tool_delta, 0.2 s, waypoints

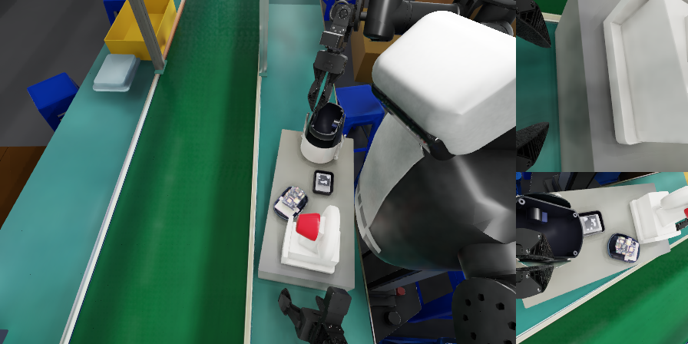R 177 603 596, -22 86 -45, -89 1 45, 6. L 125 854 105, -9 76 64, 95 26 -17, 92. Camera 922, 0 85 52, 100 0 0

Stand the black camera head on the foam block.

R505498502500500498494 L500500500500500500499
